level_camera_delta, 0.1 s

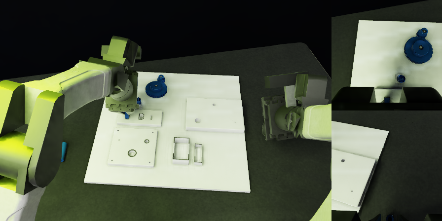R 262 690 539, -13 69 71, 98 0 18, 33. L -106 684 598, 4 82 57, 100 -2 -5, 7. Camera 717, 0 75 66, 100 0 0

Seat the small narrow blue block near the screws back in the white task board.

R500500500500500500467 L500500500500500500518
